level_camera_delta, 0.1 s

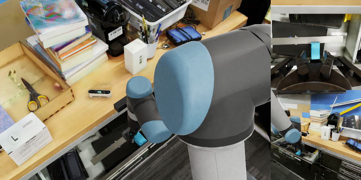R 12 902 478, 0 100 -1, 76 0 65, 60. Camera 1176, 0 80 61, 100 0 0

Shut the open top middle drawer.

R506457494503500503500
